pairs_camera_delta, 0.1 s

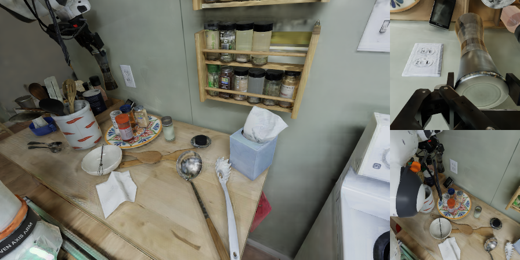R -453 -357 894, 23 57 79, -88 -22 41, 66. Camera 525, -8 -80 -59

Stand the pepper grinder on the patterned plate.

position x=+30 y=+9 z=-46 rotation rx=-0.7 ry=-0.8 rz=-0.1 grip=-40
